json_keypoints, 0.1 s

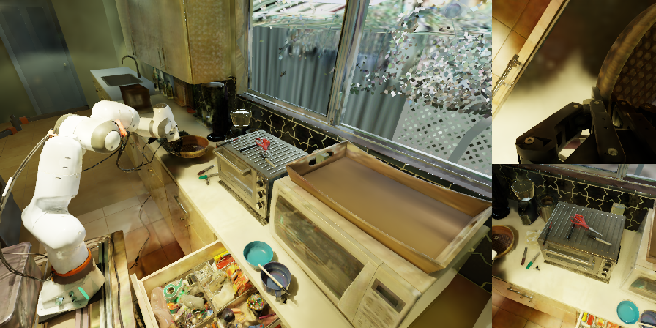R 537 513 113, 20 21 -96, 71 64 29, 10. Camera 301 -810 822, 40 76 -52, 89 -46 0
{"arm": {"points": [514.1, 488.3, 227.8, 526.7, 503.7, 108.4, 548.3, 523.3, 117.1]}}

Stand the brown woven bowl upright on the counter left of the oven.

{"arm": {"points": [511.9, 497.9, 179.4, 532.2, 517.1, 62.3, 545.9, 530.3, 68.5]}}
